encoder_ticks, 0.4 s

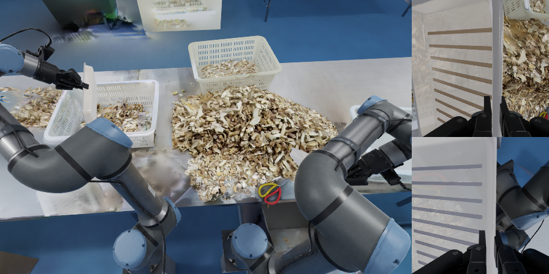R joints -145 -103 -83 -131 106 52, 161 -544 304, -18 73 -66, -86 21 47, 10. L joints -44 -109 -56 -123 54 52, 583 407 435, 24 -60 -76, -8 -80 60, 10. Camera -137 -44 1069, 57 -4 -82, -7 -100 0
397,878,1106,557,3252,2638,10,1550,805,1406,646,2663,2636,10

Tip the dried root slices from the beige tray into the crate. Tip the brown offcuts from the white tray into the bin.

567,1077,1004,715,3241,2602,0,1535,1002,1149,919,2895,2543,0
